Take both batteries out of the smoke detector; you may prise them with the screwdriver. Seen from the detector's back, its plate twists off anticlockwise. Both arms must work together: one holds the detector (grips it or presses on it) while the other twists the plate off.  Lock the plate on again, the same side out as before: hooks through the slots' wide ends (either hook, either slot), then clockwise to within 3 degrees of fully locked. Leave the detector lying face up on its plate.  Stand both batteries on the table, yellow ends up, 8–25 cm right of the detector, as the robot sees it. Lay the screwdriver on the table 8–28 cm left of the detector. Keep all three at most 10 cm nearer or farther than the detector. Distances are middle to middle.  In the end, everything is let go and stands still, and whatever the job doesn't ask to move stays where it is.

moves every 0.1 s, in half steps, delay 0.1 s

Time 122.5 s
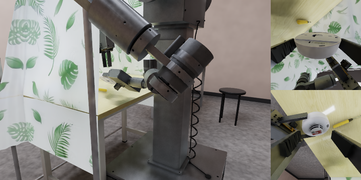C514 R461527501511599490450514585066e509486554 L465543497433505574435448445093e521522361

L500500500525498472490e500500500
L500500500523498473490e499500498
L500500500523498476490e500500500
L500500500521500477490e502500499
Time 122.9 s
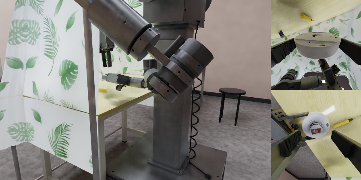C514 R461527501511599490450514585066e509486554 L465543497433505574428474436093e521522361

L500500500518500479490e501500497
L499500498515498483490e500500500
L500500500514498484490e500500500
L500500500511500488490e500500500
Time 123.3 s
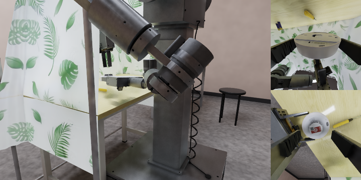C514 R461527501511599490450514585066e509486554 L465543497433505574426493433093e521522361

L500500500507500493490e500500500
L500502500504500495490e500500500
Le500500500
hold
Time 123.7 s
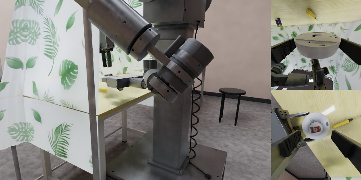C514 R461527501511599490450514585066e509486554 L465543497433505574426499433093e521522361

hold
hold
hold
R502526496e508518502
R506574491498500504500e525548503
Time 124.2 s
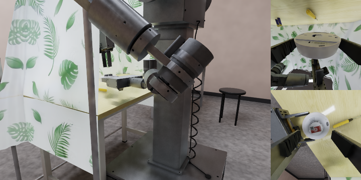C514 R461528501510599490450514585066e510487554 L465543497433505574426500433093e521522361

R509582492e529554505
R510540496e515524502
R503506501
hold
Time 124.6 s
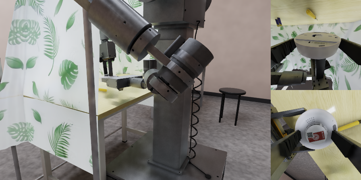C514 R462539500509599489449514585066e514494554 L465543497433505574426500433093e521522361

hold
hold
R500500500500500500471
R500500500500500500470
R500500500500500500491
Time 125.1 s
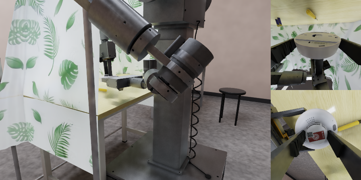C514 R462539500509599489449514585046e514494554 L465543497433505574425500433093e521522361

R500500500500500500491
R500500500500500500491
hold
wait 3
L500500500500500500514
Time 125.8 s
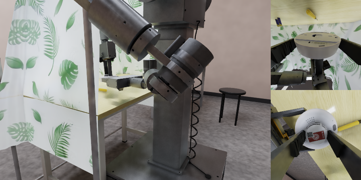C514 R462539500509599489449514585046e514494554 L465543497433505574425500433093e521522361

hold
hold
hold
hold
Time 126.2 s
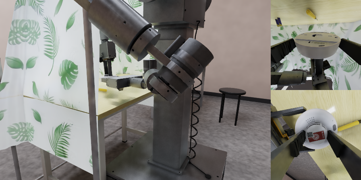C514 R462539500509599489449514585046e513494556 L465543497433505574425500433096e521522361

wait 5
R494504513501500502490e499506513
R483514551503504508490e496520550
R475526596503506512490e497536592
R482540629507506512490e502542624
R502552645511504510490e511542642
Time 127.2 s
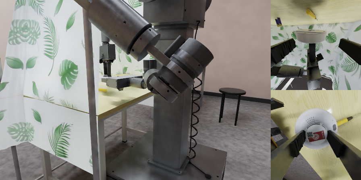C514 R458543514502600491451509587046e514499569 L465543497433505574425500433096e521522361

R526558647511500507490e524540648
R545560632510498501490e533534635
R549550604508496497490e534522606
R536532565506498498490e523512566
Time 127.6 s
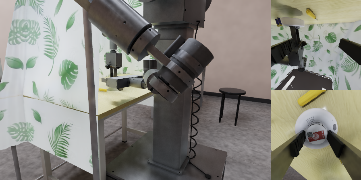C514 R465555543499600498449501586046e518507596 L465543497433505574425500433096e521522361

R513512525e509504522
R502502503
hold
hold
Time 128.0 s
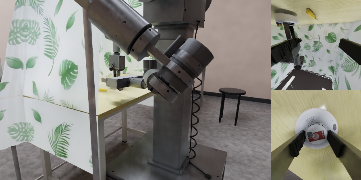C514 R468558548499600500449499586046e521508604 L465543497433505574425500433096e521522361

hold
R500508500499500498490
R500516500498500497490
R500514500
R500510500e515520479
R501508502e516522476
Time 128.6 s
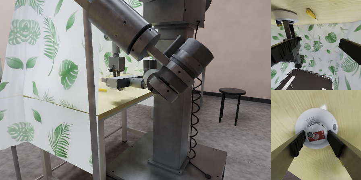C514 R468560548500600499449501586046e521509603 L465543497433505574425500433096e521522361

R502506496
hold
hold
R500500500500500500522
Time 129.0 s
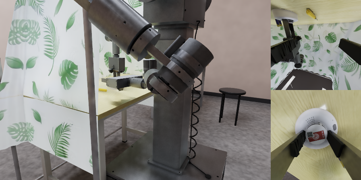C514 R468561548500600499449501586046e523512600 L465543497433505574425500433096e521522361

R500500500500500500522e504506491
R500500500500500500507e504506491
hold
hold
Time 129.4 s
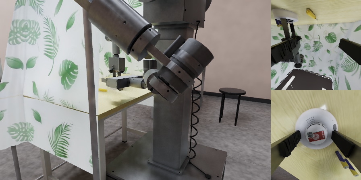C514 R468561548500600499449501586067e524512600 L465543497433505574425500433096e521522361

hold
R500480500
R500460500
R497434499
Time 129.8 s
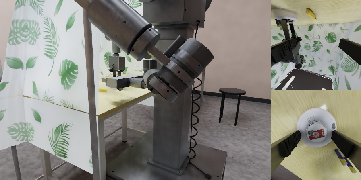C514 R468558548501600499449501586067e522511600 L465543497433505574425500433096e521522361

R497414499
R497410499
R497410499e474472474
R497450499e488488477
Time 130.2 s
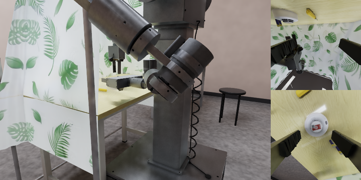C514 R468540549501600500449501586067e517505599 L465543497433505574425500433096e521522361

R498490497
hold
hold
hold
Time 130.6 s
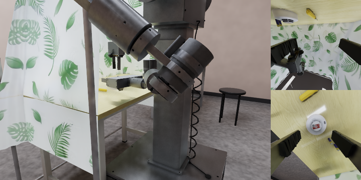C514 R468536548500600499449501586067e515504596 L465543497433505574425500433096e521522361

hold
hold
hold
hold
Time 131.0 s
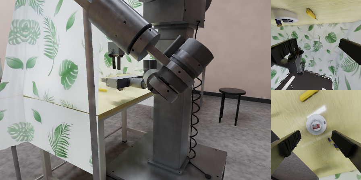C514 R468536548500600499449501586067e515504596 L465543497433505574425500433096e521522361

hold
hold
hold
hold
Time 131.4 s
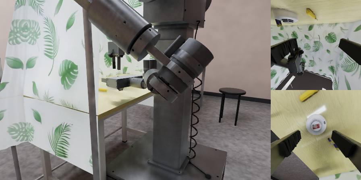C514 R468536548500600499449501586067e516504596 L465543497433505574425500433096e521522361

hold
hold
hold
hold
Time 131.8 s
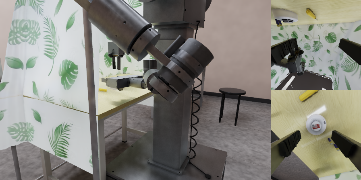C514 R468536548500600499449501586067e516504596 L465543497433505574425500433096e521522361

done
